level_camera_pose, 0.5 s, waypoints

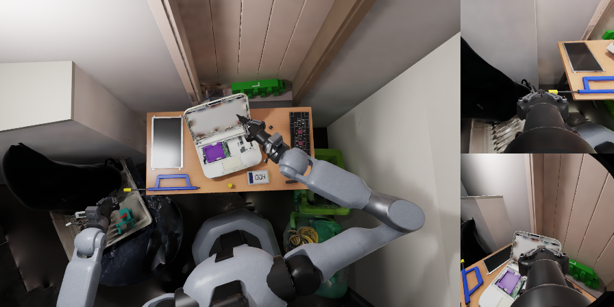R 23 1127 300, -62 40 68, 74 1 67, 0. L -502 1334 22, -2 78 62, 100 0 4, 0. Camera 1363, 0 99 14, 100 0 0
R506782325438540568574501567000 L375834255498578562600500504000

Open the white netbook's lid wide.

R486785331437537568573501568000
